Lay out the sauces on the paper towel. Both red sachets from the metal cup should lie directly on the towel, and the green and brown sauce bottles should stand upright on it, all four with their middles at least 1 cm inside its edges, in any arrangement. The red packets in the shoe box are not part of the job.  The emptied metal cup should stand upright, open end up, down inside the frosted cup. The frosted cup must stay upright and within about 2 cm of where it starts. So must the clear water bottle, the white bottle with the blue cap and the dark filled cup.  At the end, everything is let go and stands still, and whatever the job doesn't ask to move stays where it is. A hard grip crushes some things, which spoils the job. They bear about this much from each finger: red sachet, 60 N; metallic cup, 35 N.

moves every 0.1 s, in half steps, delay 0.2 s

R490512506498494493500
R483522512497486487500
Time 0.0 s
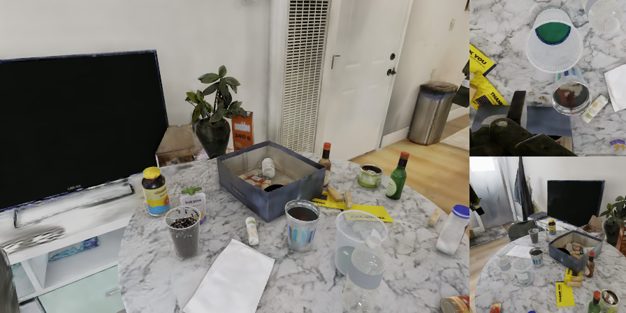C526 R590533351488598517420501440087e693477268

R465540524494476476494
R452550536492468467494
R438554544491462461491
R430556549490460458500
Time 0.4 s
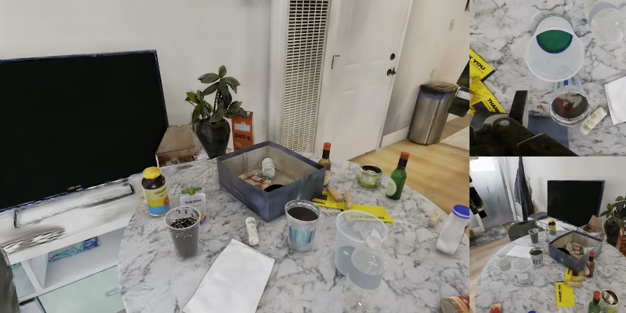C526 R588538352495599514425505434081e688472273

R426558552488458458493
R424558551488458458500
R426556550488458458493
R429554546488460456500
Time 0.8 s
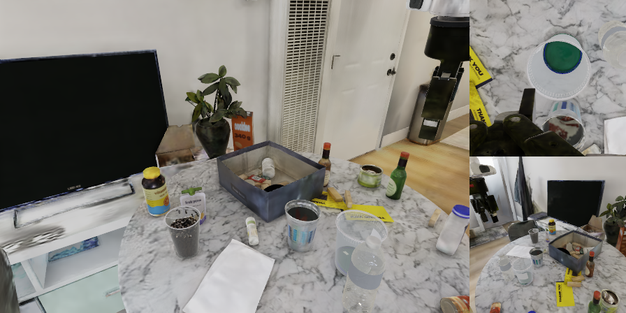C526 R579550359514598510444516419072e670462289

R433552545486460455493
R433552545486460455495
R433552547486460455493
R433552547486460455500
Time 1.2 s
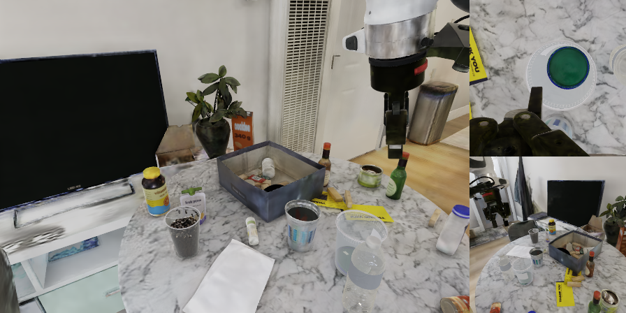C526 R572558364530595509463521410064e653459303

R431552547486460457493
R431552547486462457500
R430552549488462458493
R430552549488462458500
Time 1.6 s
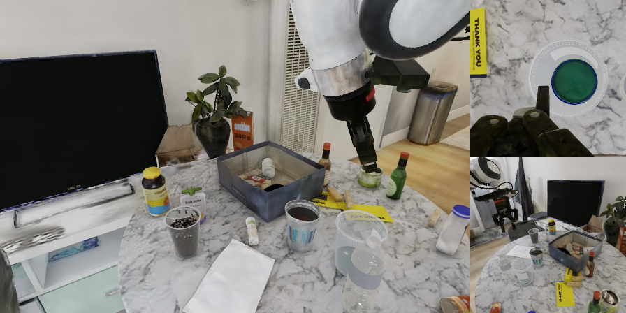C526 R565568369548587512486521403056e634463318

R430552549488462458492
R428552548488462458500
R431556547488464458494
R431560547488464458500
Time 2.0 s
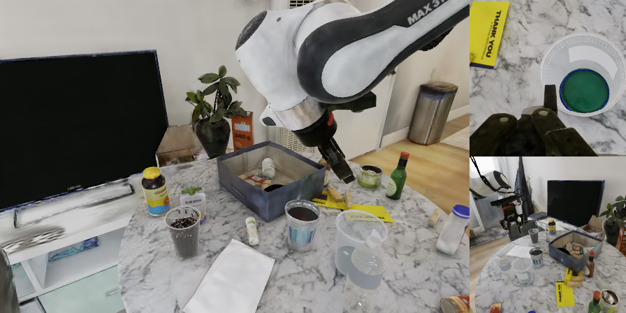C526 R557577376562577519510516402048e617473330

R446544536491476469500
R452550536492480473500
R460554538494480474500
R461558540494478474500
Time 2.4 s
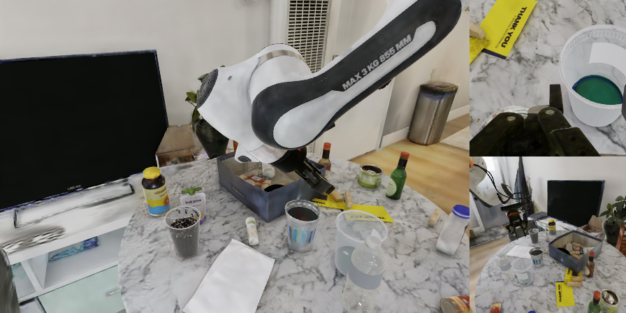C526 R550587380570566526528508404044e603486336

R472562532495482478495
R480560524498488485495
R487548521498494489500
R489534520500496492500
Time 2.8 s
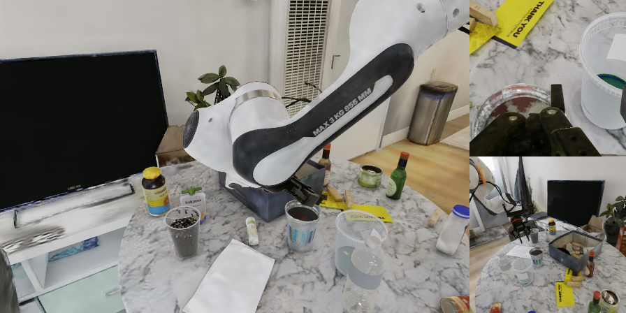C526 R547599383574560531537501407039e596497338

R489524520501496494500
R490510516
R490506514
R491504512
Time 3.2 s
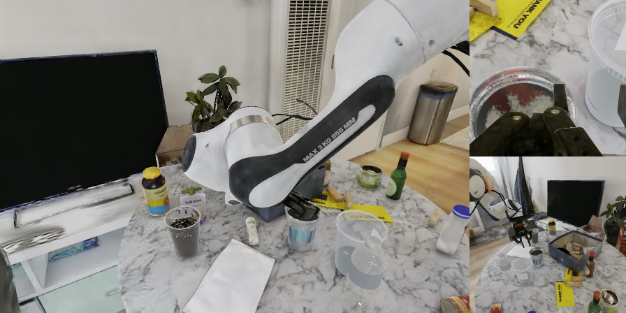C526 R547605384576558531538500408039e592502339

R493506513
R492508515
R492512515
R490512514
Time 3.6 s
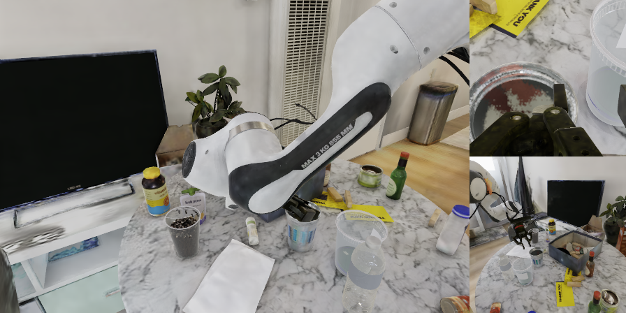C526 R547607384576557531538499408039e592504340

R490508514
R488502514
R488498514
R486496513
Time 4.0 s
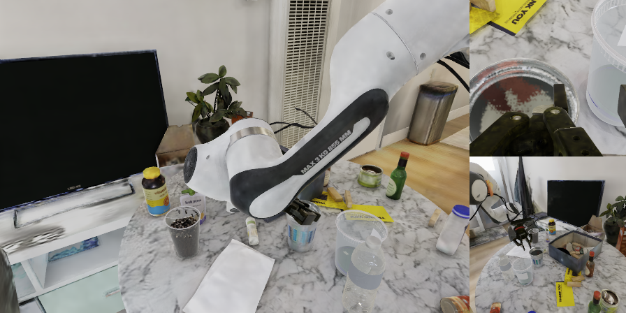C526 R548609385576557531538498408039e591505340

R486496513
R486496513
R489496510
R494498507
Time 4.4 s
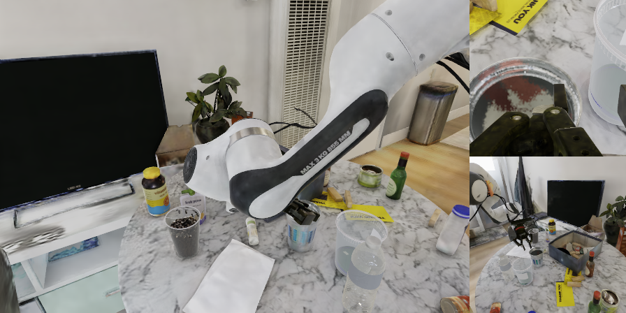C526 R547609385576557532539500408039e591505340

R497500503
hold
hold
hold
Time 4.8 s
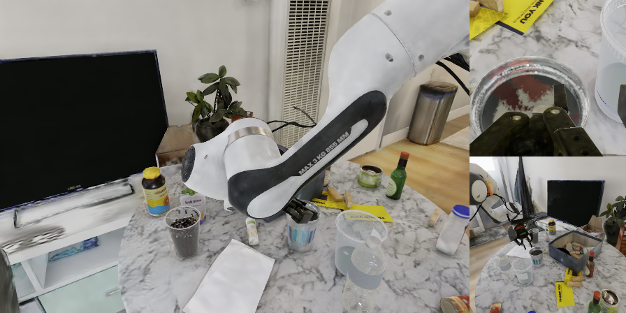C526 R546609386576557532539501408039e591506339

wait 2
R517512506
R532526512
R542542514
R546552513
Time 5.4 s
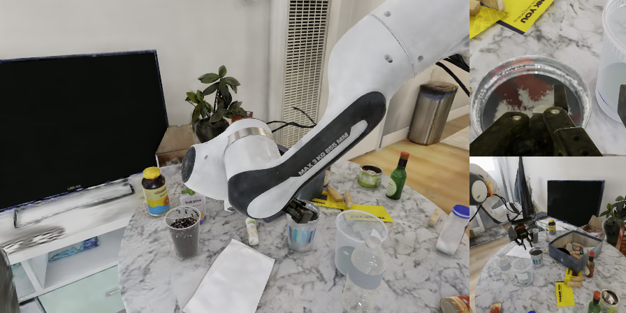C526 R547611387575557533540500408039e591506340

R539548508
R530542503
R521526497501502502495
R516514496501502502495
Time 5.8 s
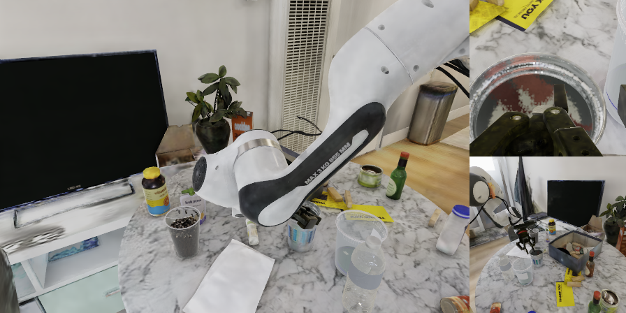C526 R551618390576557533540499409038e591507341

R512506495501502502490
R512504495501504502493
R512502495501504502467
R512502495501504502472
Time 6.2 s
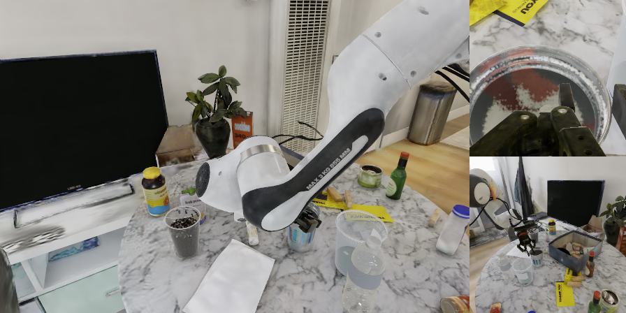C526 R551619390575557533541498409025e591508342

R512502495501504502476
R512502495501504502486
R512502495501502502492
R512502493501502502492
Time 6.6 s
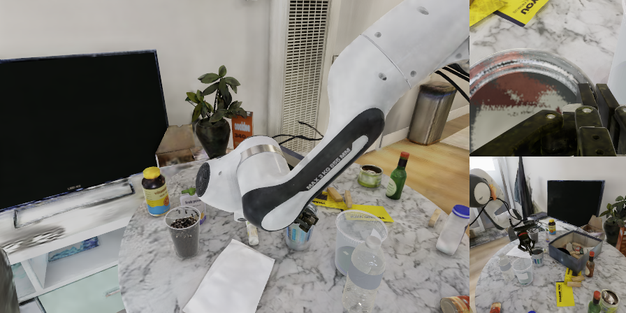C526 R551619390576557533540499408007e591508342

R510504492500502502492
R508502494
R503502495
R501502496
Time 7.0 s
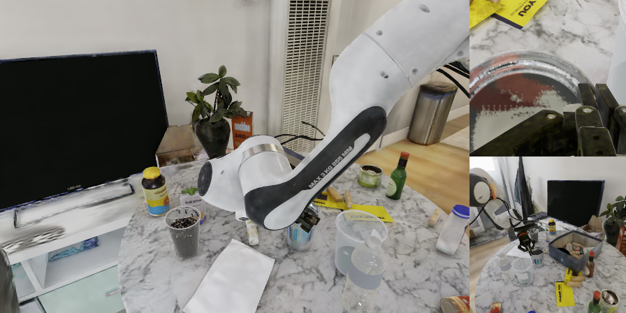C526 R553619389576557532539500408007e592507342

R499502496
R499486498
R498470500
R498450500
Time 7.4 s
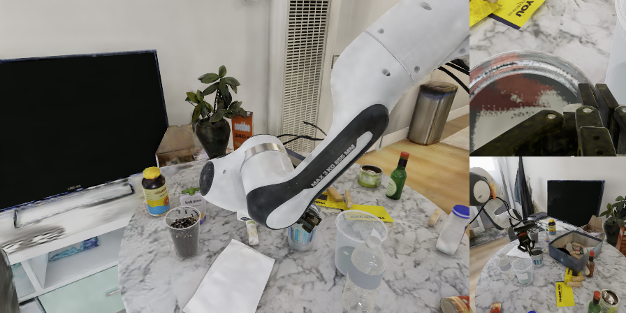C526 R553619389575557532539500408007e592506342

R498432501
R498428501
R502428500
R504442499
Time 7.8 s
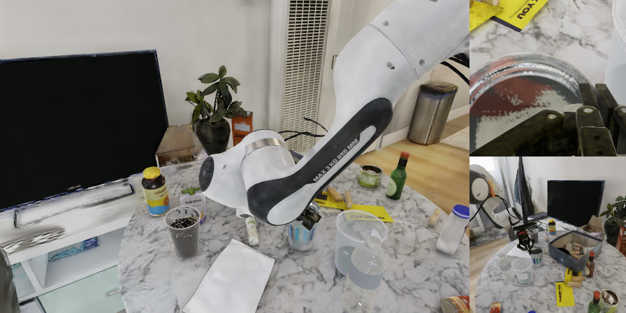C526 R552614389574559533540502408006e593503342

R507458498498500493493
R507468496498502493493
R507474496498502493493
R505474497497502495493
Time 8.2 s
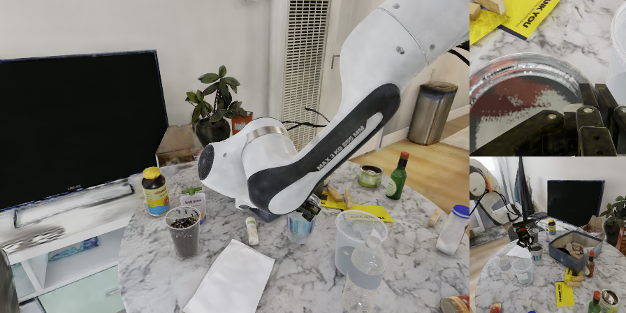C526 R552611389574559533540502408006e595500341

R502474499497502495493
R500476498
R499482498
R496490499
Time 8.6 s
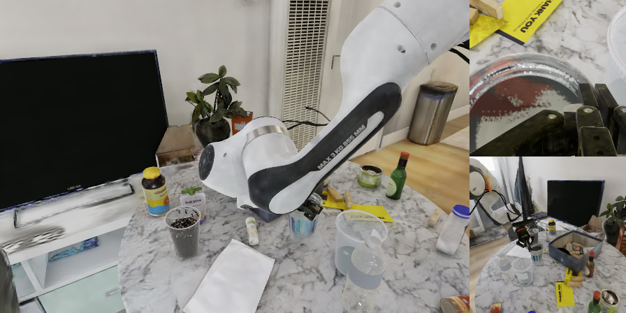C526 R553609389575558533540500408006e595500341

R496496501
R496502501
R496504501
R496504501
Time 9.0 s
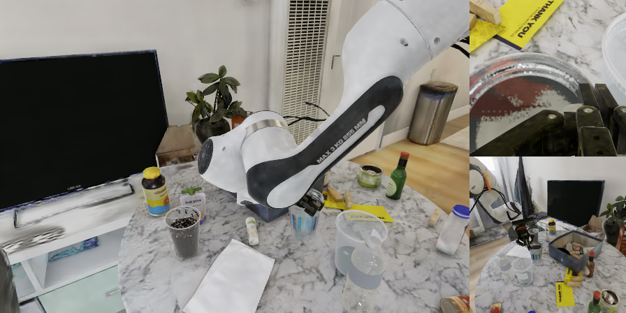C526 R553607389575558532539499408006e595499341

R498504501
R498504501
R500506502
R500506502
R500506502
R500504502
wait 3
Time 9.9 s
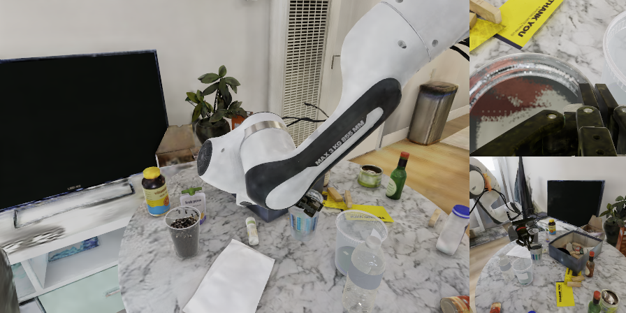C526 R553608389575557532539500408006e595500341

hold
R501484478496494507493
R503468455493490513493
R503446422488480526493
R504424398483474535493
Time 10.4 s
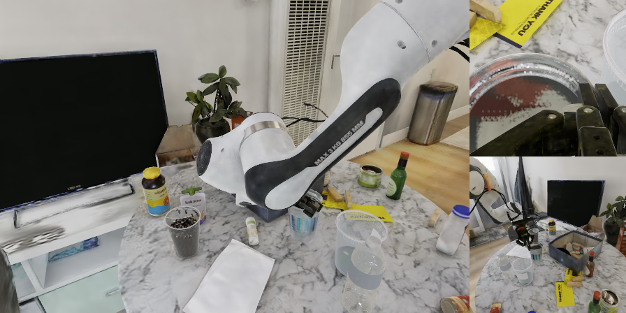C526 R552608387575558532540499408006e596497339

R502422391480472538493
R502428398480472538493
R507448421484476533493
R494472431482478531493
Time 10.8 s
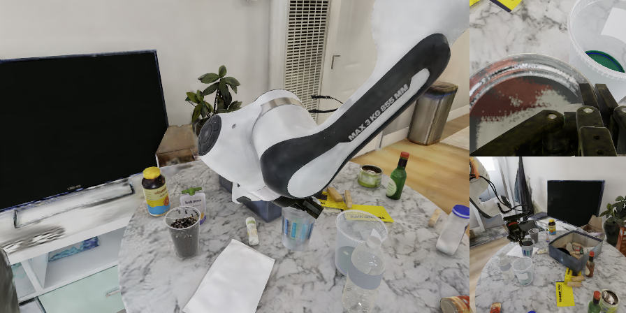C526 R546599372560573533550497414006e604485335

R479490435480478530493
R472498439481480528493
R459504442481480528493
R450506442479480526493
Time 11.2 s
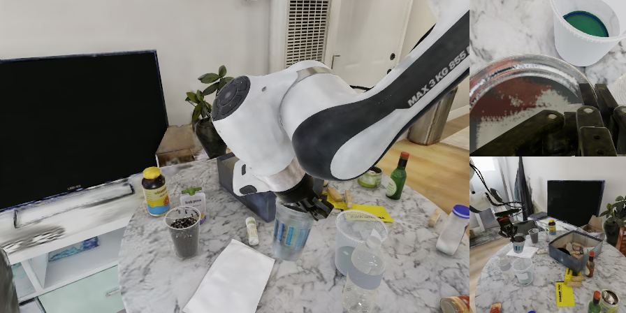C526 R541595362546583531559497419006e611476330

R442508443479480528493
R436510443479480528493
R434512443476480529493
R437514445477482527493
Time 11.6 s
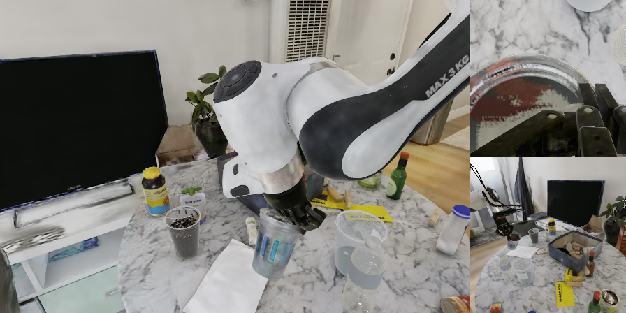C526 R529597353531592524567497426006e612475329

R436524449474482529493
R434536451472480530493
R448536460475484525493
R447546464471484526493
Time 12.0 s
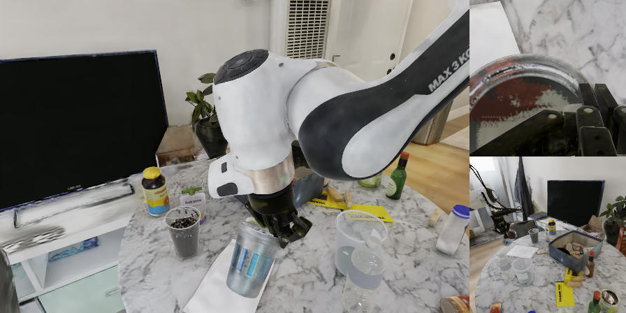C526 R518599345516598515574498433006e612476331

R443554463466482529493
R458544471473486524493
R460554478469486525493
R456560477466484529493
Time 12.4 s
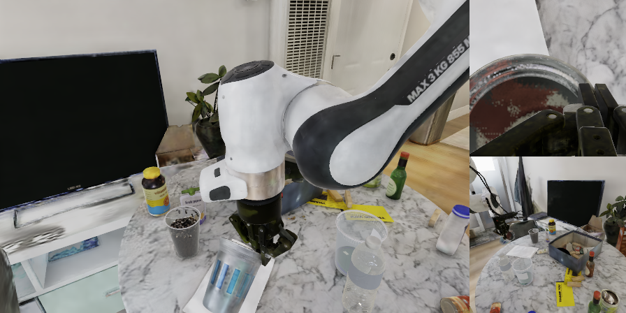C526 R511605342506600503578497438006e610479335

R453574480459482531493
R456584487457482533493
R467564490467486525493
R461562490465488526493
